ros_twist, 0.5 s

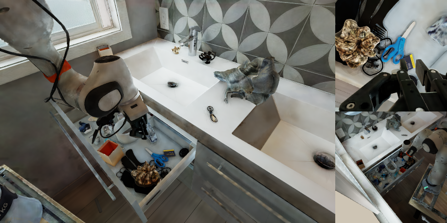R 430 -174 -98, 6 -15 -99, 96 28 1, 17. Camera 106 -475 434, 63 36 -69, 46 -89 -5

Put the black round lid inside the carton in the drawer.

twist: {linear: {x: 0.075, y: -0.173, z: -0.086}, angular: {x: -0.45, y: -0.21, z: 0.44}}
gripper: {position: 0.000}
